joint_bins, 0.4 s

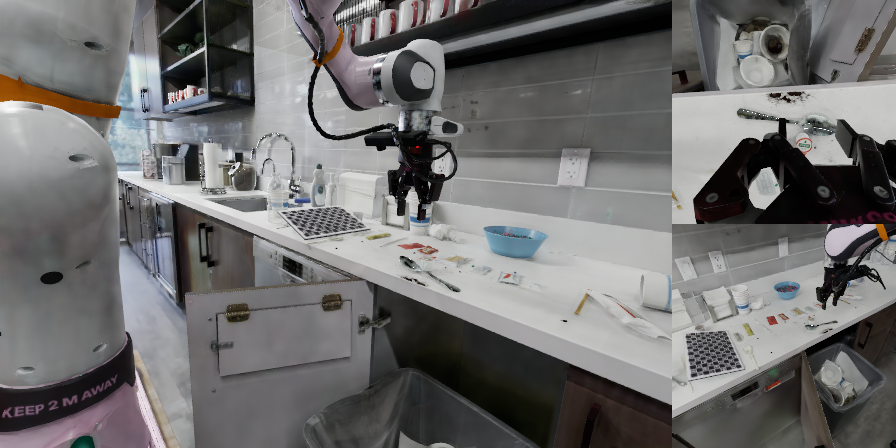R joints 0 12 2 -108 0 121 5, 610 21 154, 0 0 -100, 7 100 0, 56. Camera 12 -422 280, 63 74 -21, 76 -64 3

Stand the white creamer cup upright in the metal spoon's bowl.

130 160 127 163 126 126 134 163
